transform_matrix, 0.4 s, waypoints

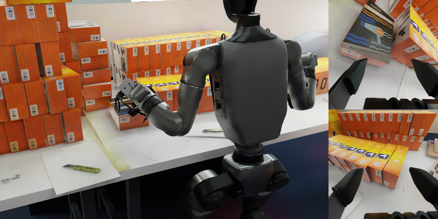R 229 -285 185, 90 33 -28, 33 -94 -6, 82. L 255 225 94, 81 -27 -53, 10 -82 57, 81. Camera -752 578 538, 84 -37 -40, -40 -92 0
right matrix: 0.280 0.332 0.901 0.229 0.041 -0.942 0.334 -0.285 0.959 -0.057 -0.277 0.185; gripper: 0.082
left matrix: 0.583 0.096 0.806 0.255 0.508 -0.818 -0.270 0.225 0.634 0.567 -0.526 0.094; gripper: 0.081

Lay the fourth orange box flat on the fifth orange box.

right matrix: 0.279 0.333 0.901 0.229 0.041 -0.941 0.335 -0.284 0.959 -0.056 -0.276 0.185
left matrix: 0.496 -0.116 0.860 0.285 0.033 -0.988 -0.153 0.172 0.868 0.104 -0.486 0.098; gripper: 0.082
